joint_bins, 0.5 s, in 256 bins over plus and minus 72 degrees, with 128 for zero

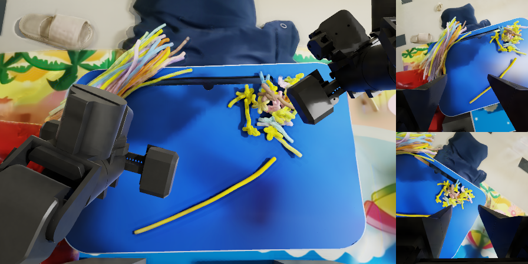R joints 3 95 90 -63 -7 -31, 378 -188 183, 35 15 -93, 56 -83 8, 50. L joints -23 68 65 -60 -5 -7, 259 136 188, 45 -9 -89, -25 -97 -3, 79. Camera 130 9 708, 28 2 -96, 1 -100 -2

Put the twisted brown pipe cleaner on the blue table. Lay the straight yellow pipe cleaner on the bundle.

140 172 168 97 136 96 80 106 135 123 123 129 116 217
